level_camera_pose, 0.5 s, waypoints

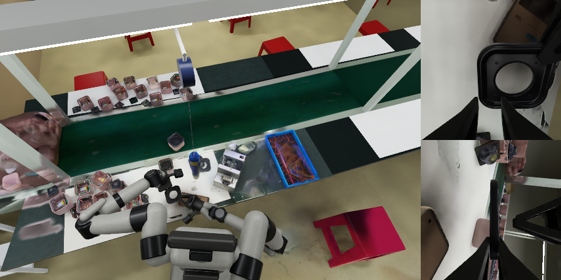R -139 1225 375, -89 19 43, -20 -98 2, 8. L -206 1195 422, 21 98 -5, 35 -12 -93, 22. Camera 1304, 1 86 51, 100 -2 0
R465806344411519543480402502008 L449799355521598495535488407022

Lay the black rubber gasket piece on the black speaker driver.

R465806343411519541480402503000 L448799356520598496535489407024
